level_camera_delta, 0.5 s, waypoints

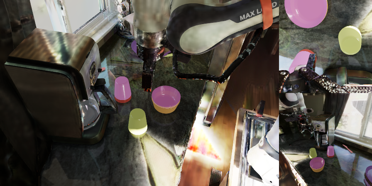R 32 440 506, 2 99 17, -17 17 -97, 88. Camera 684, 0 70 71, 100 0 0

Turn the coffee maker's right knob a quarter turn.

R483500513473509514447
